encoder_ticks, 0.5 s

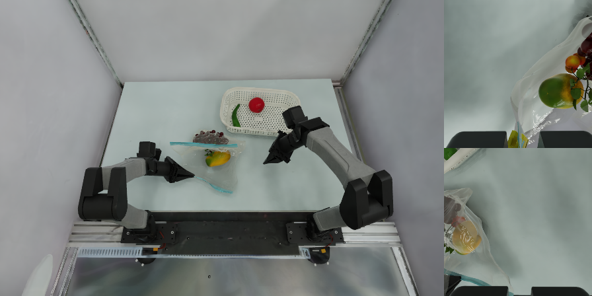R joints 18 81 64 -56 -21 53, 226 -132 147, 14 43 -89, -49 -75 -44, 0. L joints 0 84 29 -17 50 -58, 212 153 64, 21 -76 -62, 67 -34 65, 3. Camera -177 1 955, 50 3 -87, 0 -100 -3
2258,2972,2771,1415,1806,2648,0,2050,3008,2382,1860,2612,1391,3

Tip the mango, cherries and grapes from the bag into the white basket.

2258,2972,2771,1415,1806,2648,0,2066,2940,2331,1816,2613,1417,0
